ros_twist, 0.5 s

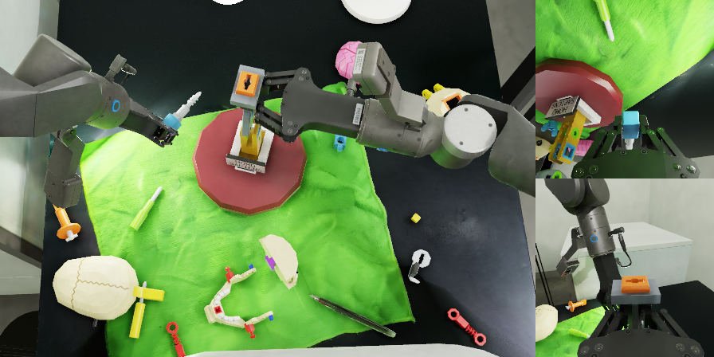R 431 33 207, 25 97 1, 97 -25 1, 16. L 440 156 83, 18 -32 -93, 67 73 -12, 19. Camera 105 19 891, 30 -1 -95, -3 -100 0

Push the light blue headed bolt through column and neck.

right_twist: {linear: {x: 0.000, y: 0.000, z: -0.001}, angular: {x: 0.00, y: 0.00, z: 0.00}}
right_gripper: {position: 0.000}
left_twist: {linear: {x: 0.010, y: -0.014, z: 0.012}, angular: {x: 0.06, y: -0.07, z: -0.72}}
left_gripper: {position: 0.000}
